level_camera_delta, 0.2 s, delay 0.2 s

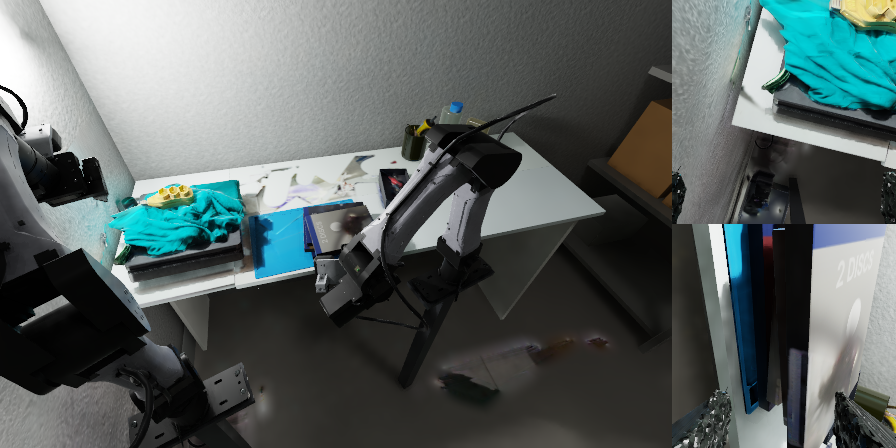R 37 591 472, -20 56 81, -11 -83 54, 50. L -434 355 392, -23 88 42, 88 1 48, 94. Camera 669, 0 72 70, 100 0 0

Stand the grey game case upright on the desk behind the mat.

R493502507507497500499 L500500500
